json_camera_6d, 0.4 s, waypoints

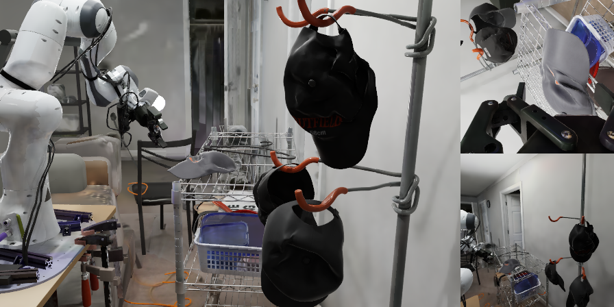R -230 -54 1577, 61 62 -49, -11 68 73, 87. Camera 417, 0 -97 -23
{"arm": {"position": [-0.230, -0.054, 1.577], "rotation": [-0.783, 0.391, -0.483, -0.111, 0.676, 0.728], "gripper": 0.087}}

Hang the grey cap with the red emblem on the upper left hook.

{"arm": {"position": [-0.244, -0.047, 1.598], "rotation": [-0.802, 0.338, -0.493, -0.174, 0.657, 0.734], "gripper": 0.088}}
